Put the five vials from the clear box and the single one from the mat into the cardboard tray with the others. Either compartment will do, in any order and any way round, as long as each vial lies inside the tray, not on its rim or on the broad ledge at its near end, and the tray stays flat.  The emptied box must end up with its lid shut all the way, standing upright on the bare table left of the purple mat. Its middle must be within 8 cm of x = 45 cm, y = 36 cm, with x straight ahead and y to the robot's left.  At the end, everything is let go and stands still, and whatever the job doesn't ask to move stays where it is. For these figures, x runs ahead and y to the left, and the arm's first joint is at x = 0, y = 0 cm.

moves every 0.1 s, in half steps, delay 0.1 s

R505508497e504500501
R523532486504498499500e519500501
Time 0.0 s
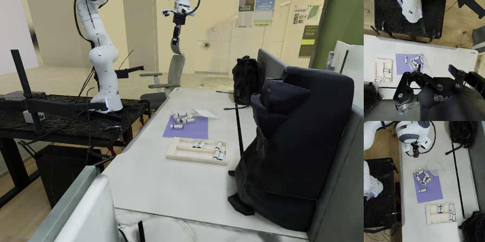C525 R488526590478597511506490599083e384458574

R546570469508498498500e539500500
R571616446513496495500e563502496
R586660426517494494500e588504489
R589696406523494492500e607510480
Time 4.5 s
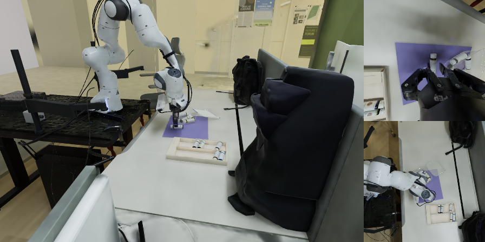C525 R492636537500595532502468595031e431479540

R512528499
R512526497
R509526494
R508526490
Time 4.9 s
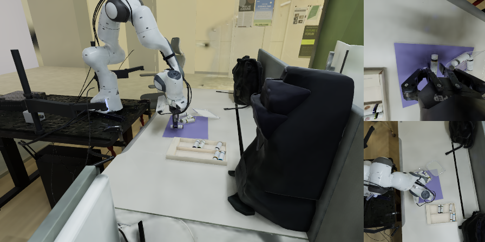C525 R492638537500595532502468595031e432480539

R508522490
R510520489
R510516491
R512514491
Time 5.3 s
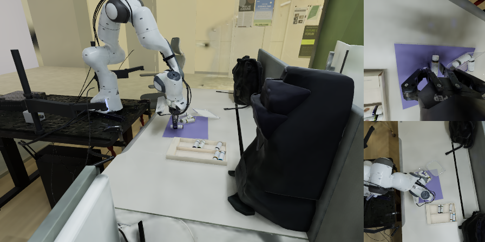C525 R492639537500595532502468595031e433481538

R511514493
R511514493
R509514494500498500469
R505514495500498500469
R503510497500498500472
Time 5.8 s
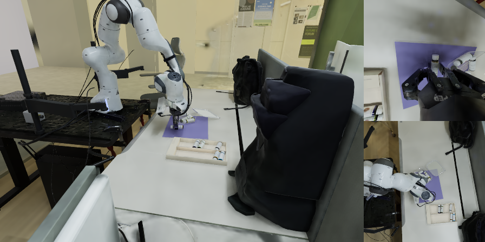C525 R493640536500595532502468595025e433482538

R501506498500500500478
R500506500500500500478
R500506500500500500478
R500506500
R500506500
R500506500
R500506500
R500506500
R500506500
R500506500
R500506500
R500506500
R500504500
R500504500
R493478498
R487450497
R486422493496502501490
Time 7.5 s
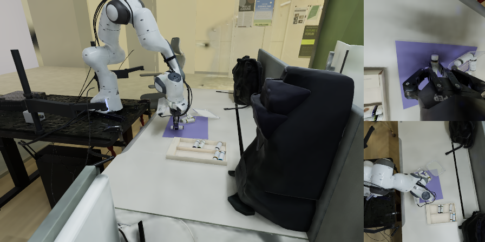C525 R493640536500595532501468595022e433482538

R486396493494502502490
R484380486490504503490
R480374480489506505490
R480396462487508505490
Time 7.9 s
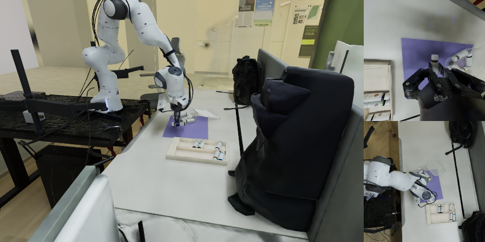C525 R495631533502595530501470595022e429477541

R481420445485508506490
R484450430486508508490
R488472423488508509490
R497482418488508509490
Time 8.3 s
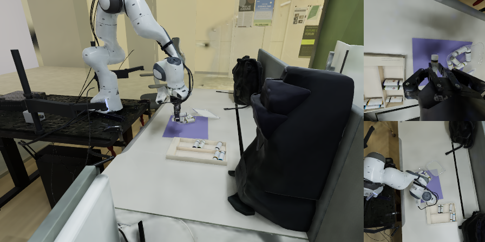C525 R496622523503597524504476597022e424472545

R505486416489508507490
R511490416489508507490
R513494416490508509490
R515494415490508509490
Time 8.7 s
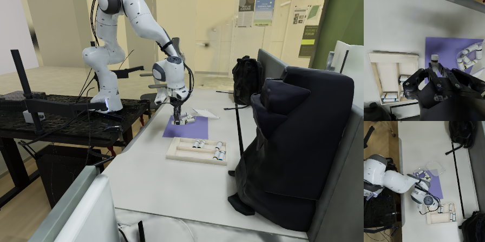C525 R497621510503598519507481598022e425474542

R517494415490508509490
R517494415491508506490
R517494413491508506490
R517494413489508507490
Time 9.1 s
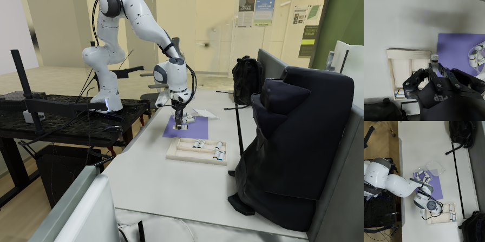C525 R500622496503599514509486599022e428478538

R516492411489508507490
R516492411490508509490
R518492411490508509490
R518492411489508507490
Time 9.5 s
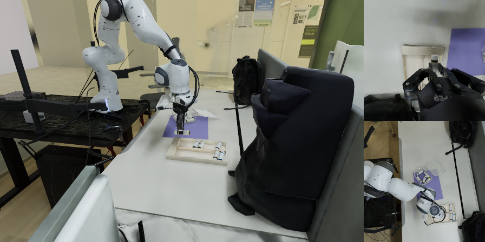C525 R502622482503600509512491599022e430482534

R520492410489508507490
R519498412489510507490
R519504412489510507490
R515518430491508506490
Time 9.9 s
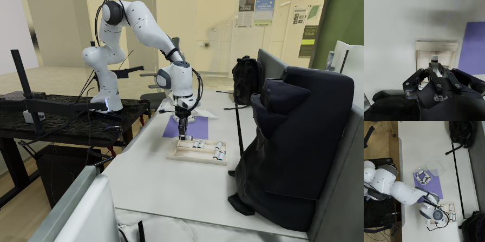C525 R505623469503600504514496599022e433487530

R511532446496508507490
R506542467498506507490
R505546478498506507490
R503530487497504505490
